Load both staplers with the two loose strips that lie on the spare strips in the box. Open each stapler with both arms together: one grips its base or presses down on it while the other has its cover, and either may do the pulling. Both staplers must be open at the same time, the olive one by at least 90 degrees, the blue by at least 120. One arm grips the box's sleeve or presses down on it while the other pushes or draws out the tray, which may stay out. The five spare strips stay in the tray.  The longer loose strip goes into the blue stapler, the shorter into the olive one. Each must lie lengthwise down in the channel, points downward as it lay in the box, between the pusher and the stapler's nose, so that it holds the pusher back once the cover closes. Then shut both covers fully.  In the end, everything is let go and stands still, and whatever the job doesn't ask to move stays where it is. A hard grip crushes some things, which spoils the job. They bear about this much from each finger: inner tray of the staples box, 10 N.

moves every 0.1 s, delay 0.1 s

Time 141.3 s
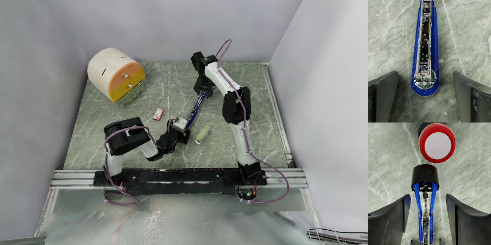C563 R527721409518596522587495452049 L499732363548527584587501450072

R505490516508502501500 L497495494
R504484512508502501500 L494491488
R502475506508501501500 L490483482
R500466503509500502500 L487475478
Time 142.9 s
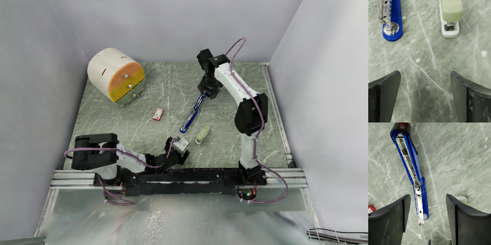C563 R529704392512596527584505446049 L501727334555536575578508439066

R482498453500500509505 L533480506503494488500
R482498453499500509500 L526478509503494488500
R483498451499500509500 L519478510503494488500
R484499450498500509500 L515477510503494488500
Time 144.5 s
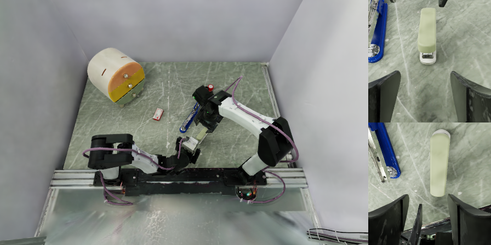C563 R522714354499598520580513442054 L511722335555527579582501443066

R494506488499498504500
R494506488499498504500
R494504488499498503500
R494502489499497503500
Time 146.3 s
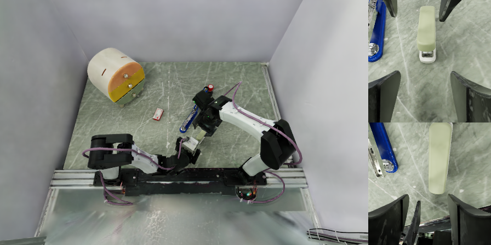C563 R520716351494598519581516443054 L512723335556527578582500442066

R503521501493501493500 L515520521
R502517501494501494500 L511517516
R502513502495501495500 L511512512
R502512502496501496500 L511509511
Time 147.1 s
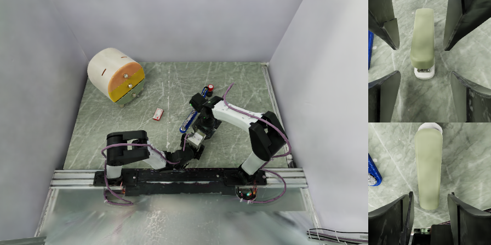C563 R521725349503600509581503442054 L517729342556528578581499442066

R501510503497501497500 L505510510
R501508503497501497500 L504510509
R500505504 L502508507
R500503504 L501507506
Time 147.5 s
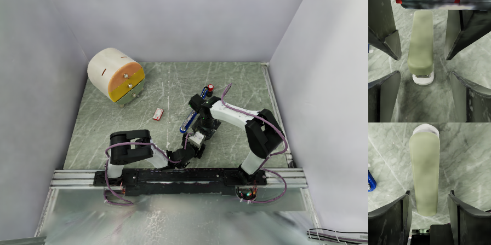C563 R522728349505600506581499442054 L519730344556528578581499442066

R500501504 L501506504
R500500504 L500506504
R499500504 L500506505
R499500504 L499507504
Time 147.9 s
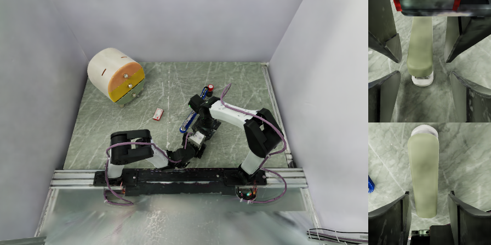C563 R522728349505600505581499442054 L519730344556528578581499441066

R500500504 L499506504
R501499502 L500503503
R502499500 L501500501
R502499499
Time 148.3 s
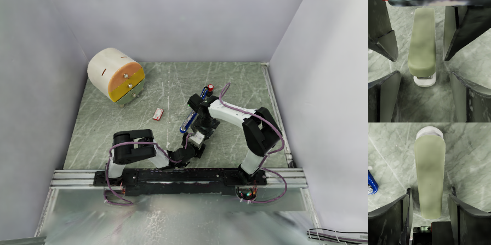C563 R521728350505600505581499442054 L519732345556528578581501442066

R502500499
R502500499
hold
hold
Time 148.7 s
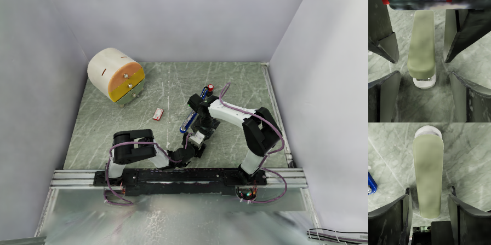C563 R521728350506600505581498442054 L519732345556528578581501442066

hold
R501500500501500500494 L499501500500500500494
R501500500501500500494 L499501500500500500494
R501500500501500500488 L499501500500500500488
R501500500501500500488 L499500500500500500488
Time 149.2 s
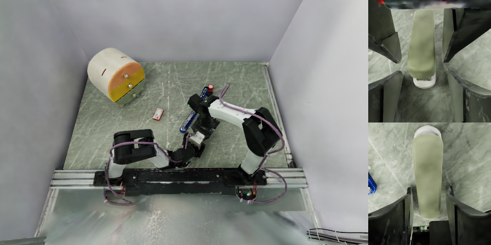C563 R521728350506600505581498442047 L519732345556528578581501442058

R501500500501500500488 L499500500500500500488
R501500500501500500488 L499500500500500500488
R501500500501500500488 L499500500500500500488
R501500500501500500488 L499500500500500500488
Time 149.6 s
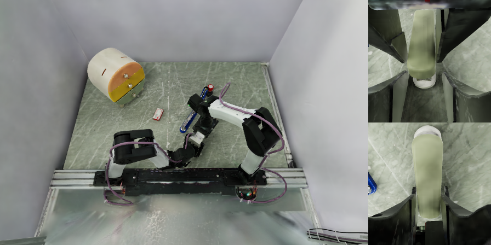C563 R521728350506600505581498442029 L519732345556527578581501442040

R500500500500500500488 L499500500500500500488
R500500500500500500488 L499500500500500500488
R500500500500500500494 L499500499500501500488
R499500500500500501494 L500500498500501500488
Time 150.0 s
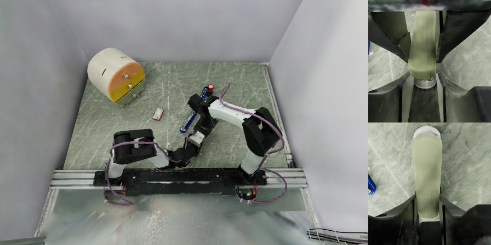C563 R521728350507600505581498442028 L519732345556527578581501442030

R499500500500500501494 L500500498500501500494
R499500500500500501504 L500500499500501500494
R502493504 L500500499500501500494
R504486507501500500500 L500500499500500500504
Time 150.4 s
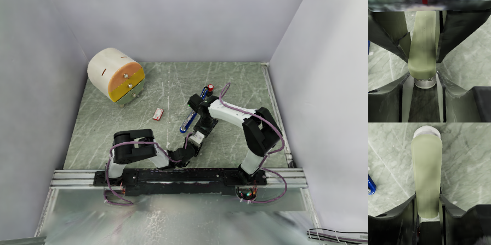C563 R521728350506600505581498441028 L519732345556527578581501442029

R509478514502500499507
R513471521503499498500
R518468529505499498500 L498502499
R522468535507499497500 L497505499
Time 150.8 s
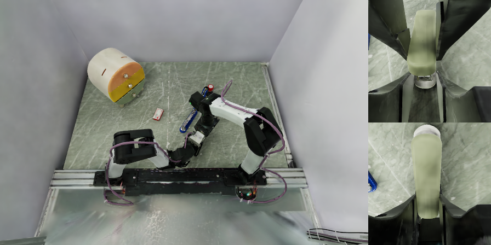C563 R522724351505600502580497440028 L519730346557525578581499442029

R527473539508498495500 L497506498499500503500
R528478539508498494500 L498505498
R524485532507498493500 L498504498
R523492531506498493500 L498504498
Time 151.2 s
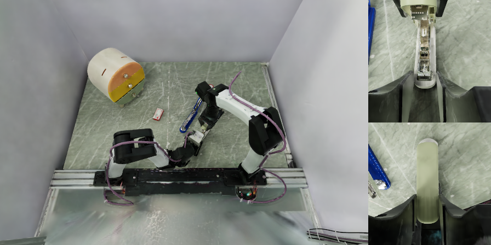C563 R528717359504600505579500439028 L519731346556526579581500442029

R522496529505497493500 L498504498
R521497529505496493500 L498504498
R520499527504496493500 L498503498
R517503523502496494504 L499503499
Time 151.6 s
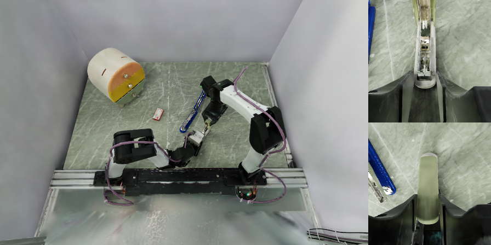C563 R531715363504600507579501439028 L519731346556526579581500442029

R514505521501496495500 L499502499
R513507520499497497500
R513509519498497498500
R512510519497497498500
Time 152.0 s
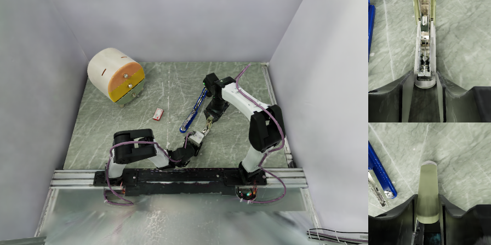C563 R534715366504600506579501439028 L519732346556527579581501442029

R510510516498497498500
R508509513499497497500
R506509511500497497500
R505508510500497497500
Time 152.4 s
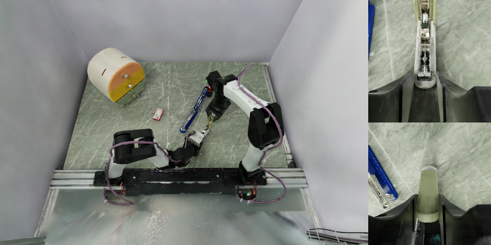C563 R535716368503600505580501439028 L519732346556527578581501442029

R505508509500497497500
R505508509500498497500
R504508508500498497500
R503507506500498497500
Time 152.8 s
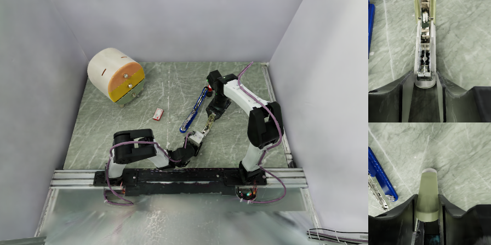C563 R536716369503600505580500440028 L519732346556527578582500442029

R502506503500499497500
R501506502
R500505501
R500505500
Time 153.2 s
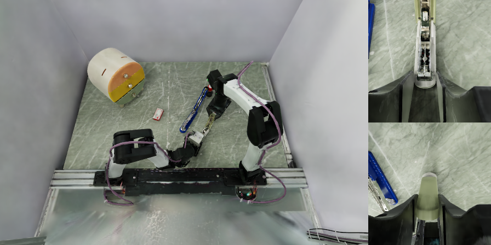C563 R537716371505600506581500441028 L518732345556527578582500442029

R499505499
R499504498
R498504498
R498504497
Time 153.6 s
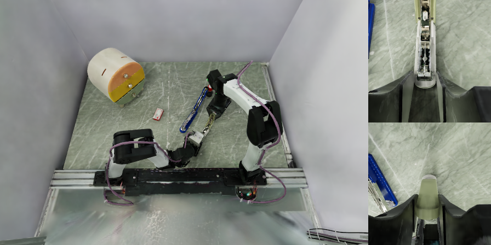C563 R537717371506600507581499441028 L518732345556527578582500442029

R498504497
R498504497498500500523 L500500501501500501536
R498504497498500500523 L500500500501500501536
R497503497498500501519 L501498501500500499528
R497499496 L503498500
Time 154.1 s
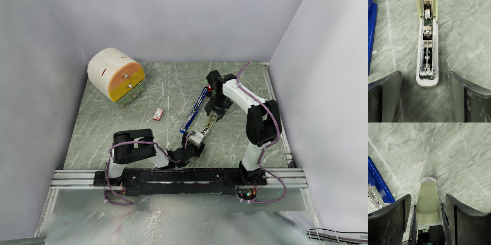C563 R537719371507600505581497441050 L518732346554528579582502443064

R498497497 L503499499
R498497497 L503499499
R498497497 L503499500
R498490498502500503500 L499494494
R498483499504500503500 L495489488
R498473500508500505500 L490481482
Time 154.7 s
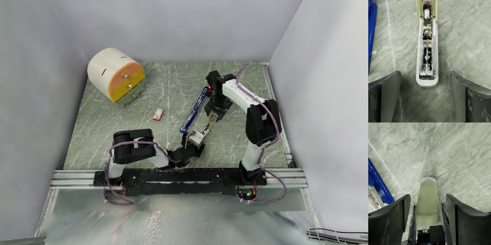C563 R537718371506600505581498441050 L517732345555529578581503442064

R498464501512500506500 L486473480
R500458499513498505500 L484464480500497497500
R502457497514497504500 L482457482500494495500
R506464490510492498500 L472459489496491497500
